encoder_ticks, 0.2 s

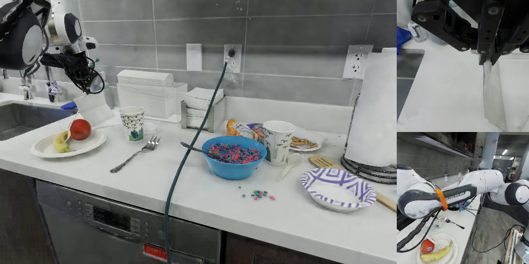R joints 32 56 25 -50 -25 120 30, 614 606 141, 23 21 -95, 40 -91 -10, 9. Camera 149 -364 366, 71 59 -39, 63 -77 -1
2417,2680,2334,1476,1764,3416,2384,9

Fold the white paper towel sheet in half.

2405,2658,2349,1447,1774,3418,2383,0
